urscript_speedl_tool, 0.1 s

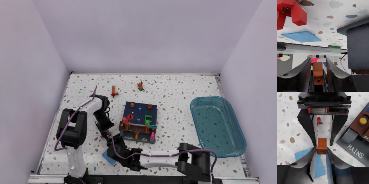R -141 898 293, -49 46 74, 85 4 53, 18. L -157 932 318, 27 84 -47, 85 2 52, 30. Camera 996, -1 83 56, 100 1 0

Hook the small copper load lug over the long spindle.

speedl(in_tool([0.000, 0.000, 0.000, 0.00, 0.00, 0.00]), a=5) # right
rq_move(255) # right
speedl(in_tool([0.003, 0.002, -0.002, 0.00, 0.00, 0.00]), a=5) # left
rq_move(255) # left
